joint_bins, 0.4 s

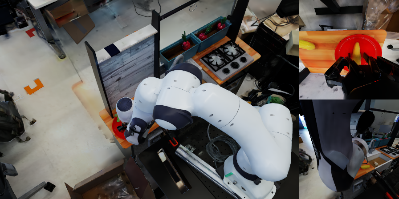R joints 38 61 -11 -109 0 173 30, 528 238 134, 15 -8 -99, -3 100 -8, 54. Camera -36 487 1414, 43 -29 -85, -56 -83 0

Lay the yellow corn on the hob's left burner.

128 128 128 128 129 128 127 156
